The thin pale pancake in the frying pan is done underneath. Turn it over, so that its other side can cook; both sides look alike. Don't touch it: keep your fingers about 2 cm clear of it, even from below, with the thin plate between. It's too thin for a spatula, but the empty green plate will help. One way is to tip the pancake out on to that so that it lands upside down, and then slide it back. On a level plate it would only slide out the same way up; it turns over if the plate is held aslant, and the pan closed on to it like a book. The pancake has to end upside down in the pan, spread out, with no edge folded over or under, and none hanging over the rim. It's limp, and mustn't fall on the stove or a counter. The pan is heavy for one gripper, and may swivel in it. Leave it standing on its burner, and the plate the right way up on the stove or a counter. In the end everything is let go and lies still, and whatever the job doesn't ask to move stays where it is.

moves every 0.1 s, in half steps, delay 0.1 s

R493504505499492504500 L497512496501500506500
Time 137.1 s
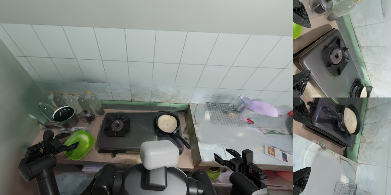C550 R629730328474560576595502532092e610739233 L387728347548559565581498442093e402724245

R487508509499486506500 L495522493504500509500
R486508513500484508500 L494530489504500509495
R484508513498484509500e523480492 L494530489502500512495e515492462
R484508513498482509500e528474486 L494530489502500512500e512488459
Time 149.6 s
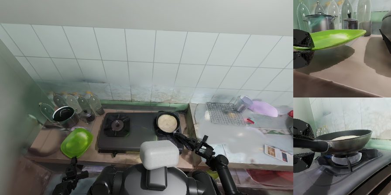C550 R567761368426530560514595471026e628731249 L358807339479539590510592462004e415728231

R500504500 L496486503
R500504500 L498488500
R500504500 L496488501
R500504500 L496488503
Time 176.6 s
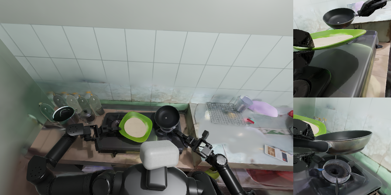C550 R563748369435535568538592489026e634721246 L458746372577553536446584492004e383689278

R509528494485500515490
R507522493485498517490
R505522493487498517490
R505520495488498512490
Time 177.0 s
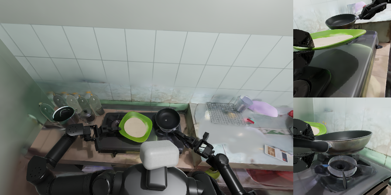C550 R565752368431533564527594481026e635721247 L458746372577553536446584492004e383689277

R505518493490500510490
R503516493490498510490
R503516493490498512490
R503516493492498510490
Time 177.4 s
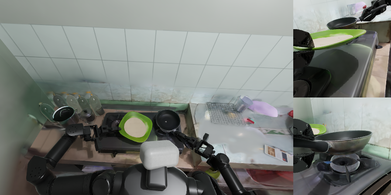C550 R566755368428532562520595475026e635720248 L458746372577553536446584492004e383689277

R503512493494500509490
R501510494495498507490
R499510494495498505490
R499510496
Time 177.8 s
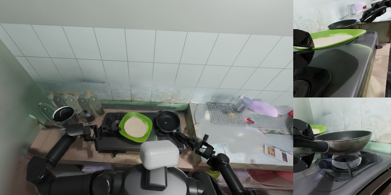C550 R566757368427531561516595472026e635721249 L458746372577553536446584492004e383689277

R499508496
R499508494
R499508494
R499508494
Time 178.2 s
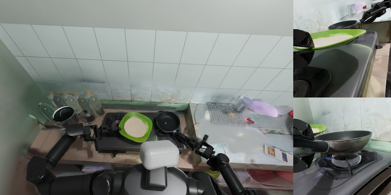C550 R566759368427531561516594471026e635721250 L458746372577553536446584492004e383689277

R499508494
R497506494
R497506494498498502490
R497506496
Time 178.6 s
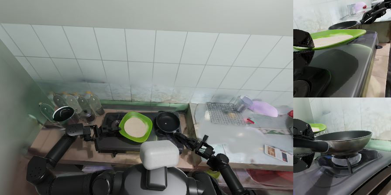C550 R566760367427531561516594471026e635721250 L458746372577553536446584492004e383689277

R497506496
R499506494
R499508494
R499510494
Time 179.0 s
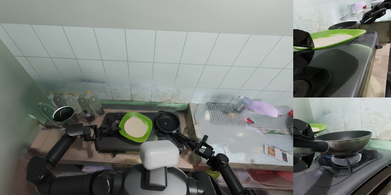C550 R566760368427530561516595471026e635721250 L458746372577553536446584492004e383689277

R497510494
R499512494
R498510492
R498510492
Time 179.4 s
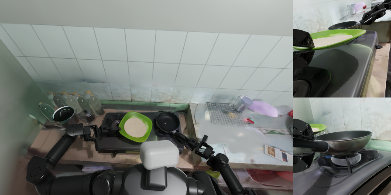C550 R566760368427530561515595472026e635722250 L458746372577553536446584492004e383689277

R498510492
R498510492
R498510492
R499508494
R499506494
R499506496
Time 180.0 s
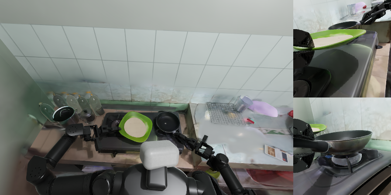C550 R566760368426530561515595472026e635722250 L458746372577553536446584492004e383689277

R499506496
R500506498
R500506498
R502504498
R502504500
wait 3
L511496504
L522490506498502502498
L528488507
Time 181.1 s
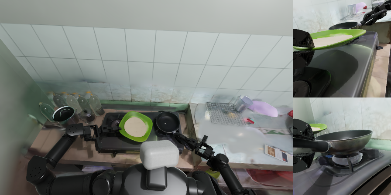C550 R566761367426530560515595471026e635722250 L459745372577553536446584491004e383689278

L522492506
R500502500498502500514 L521494504501500504498
R500502500498502500512 L524492506
R500502500500500500510 L530486506499502504498
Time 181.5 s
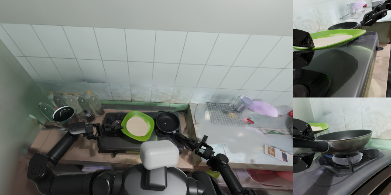C550 R566761367426531560515594470033e634722250 L464743374576554536445583491004e383688280

L528488507
R500496502 L530486506
R500496502 L528488507499502504498
R500494502 L524492506
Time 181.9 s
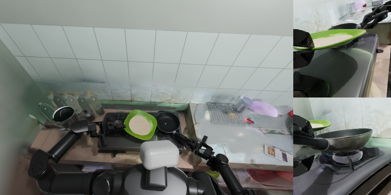C550 R566762367426531560515594470037e634722250 L469740375575557534443582490004e384687283

R502494502500500500518 L524490506
R504496501500500500518 L525492505499500504498
R506498501500500500514 L528490507
R506498499500500500506 L530488506499502504498
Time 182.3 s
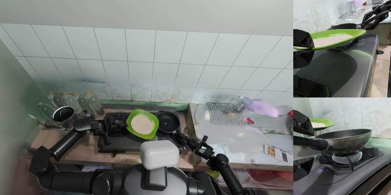C550 R566761367426531560515594470051e635722250 L473739376574558534442581490004e384685286

R506496499 L528488507
R506498499 L530488506501502504498
R504498499 L524492506
R510498498500500502505 L525496505499502504498
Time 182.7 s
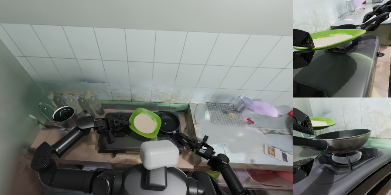C550 R567761367426531560515594471054e635721250 L478736378573560534440579490004e385684290

R516496497500500502505 L526500507
R520496500 L532498506499500504498
R520496500 L531500504
R520496498 L531500504501502504498
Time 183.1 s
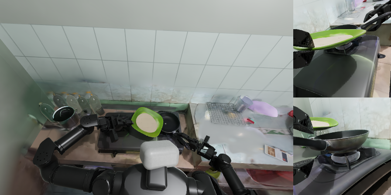C550 R570760367426530560514595471058e636720250 L483735380572561533438578489004e386682294

R520496498 L529500504499502504498
R514496499 L523502502
R520496498 L525504503499502504498
R526494497 L527506505
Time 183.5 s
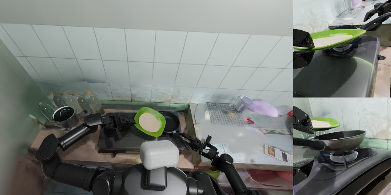C550 R574760366426530560514595471059e637718250 L489735381570563533437577488004e387679299

R530494498 L531504504499502504498
R530494498 L529504504
R530494498 L531504504501500504498
R530494498 L531506504499500504498
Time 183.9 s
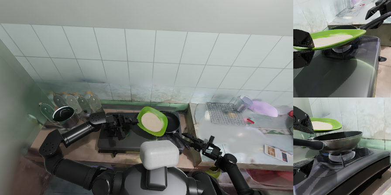C550 R580759366426530560514595471059e638716250 L495735383569564533435575488004e390677304

R524496497 L527506501
R524496499 L523504504499502504498
R528494499 L521502504499500506498
R530492498 L524500506499500506498
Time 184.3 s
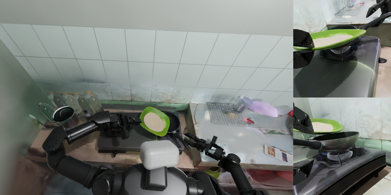C550 R584758365426530560514595471059e639714250 L499736383567567532433573487004e392675308

R530494498 L525500503499502506498
R530494498 L525500505501502506498
R533494500 L524500508501500506498
R526494499 L521500504
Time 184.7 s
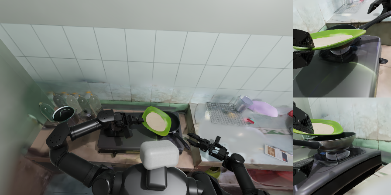C550 R590757364426530560514594471059e640712251 L504736385565569532431571487004e395673313

R524494499 L523496502498502509498
R524492499 L523492504496502513498
R528492499 L528484509498500513498
R526492499 L524484510498500513498
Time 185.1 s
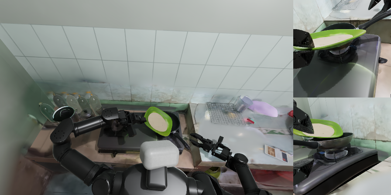C550 R595756364426530560514594470059e641711252 L508734385560574530426566486004e399669318

R515494501 L524484508498502513498
R505498503 L522482508499500515498
R500496502 L522480508499500515498
R500496502 L522480506498502513498
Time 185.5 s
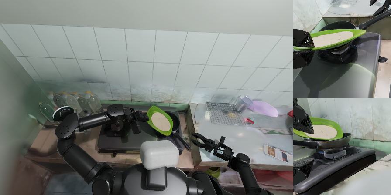C550 R597756364426530560514594470059e641710252 L512732386554579528421559484004e405665323

L518480509498500513498
L518478509499500515498
L522476508499500515498
L520478508500500512498
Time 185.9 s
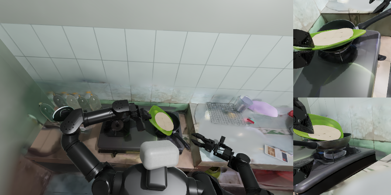C550 R597756364426530560514594470059e641710252 L516727387545585526415550483004e412659328

L520480508500500512498
L520480508498500513498
L524478510498500513498
L522478510498500513498
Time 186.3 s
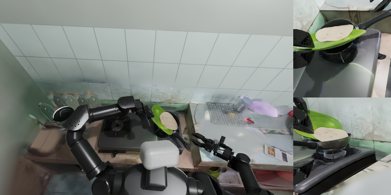C550 R597756364426530560514594470059e641710253 L519724388539589525412544482004e418655331

L515486505500502508498
L515486505500502508498
L515486505496500513498
L524480508499500515498
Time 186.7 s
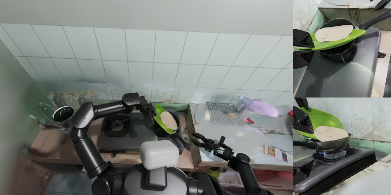C550 R597756364426530560514594471059e641710253 L522721388533592523409537482004e425652333

L524478508498500513498
L517486505500500508498
L516486507500500508498
L518484507498500513498
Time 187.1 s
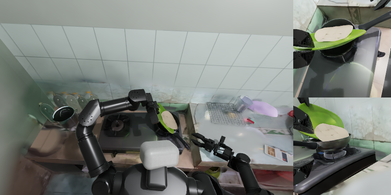C550 R597756364426530560514594471059e641710253 L526717389525595521406529481004e435648336

L524478508498502513498
L522482506498502511498
L511486504498500511498
L504490501500500508498
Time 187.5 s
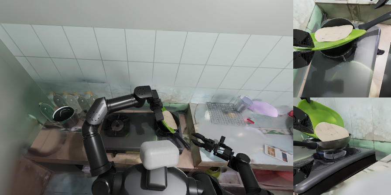C550 R597756364426530560514594471059e641710253 L530713390517597519404521481004e441647337

L492494500
L477496496501500504498
L475498495
L473500495
